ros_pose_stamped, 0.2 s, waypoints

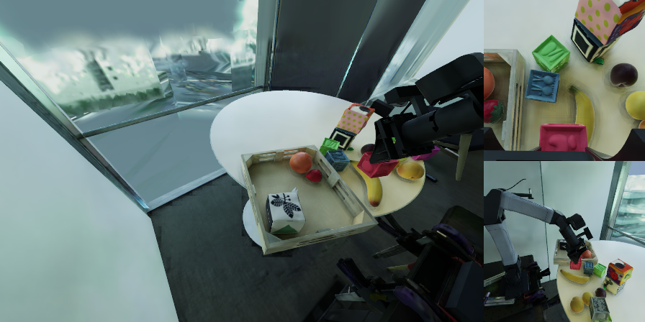R 335 -64 123, 48 -25 -84, -40 -91 4, 46. Camera 307 422 423, 58 -39 -72, -56 -83 0
pose: {position: {x: 0.3347, y: -0.0638, z: 0.1227}, orientation: {x: 0.940, y: -0.193, z: 0.270, w: 0.076}}
gripper: {position: 0.0460}

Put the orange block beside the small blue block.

pose: {position: {x: 0.3526, y: -0.0521, z: 0.1257}, orientation: {x: 0.918, y: -0.206, z: 0.333, w: 0.072}}
gripper: {position: 0.0352}
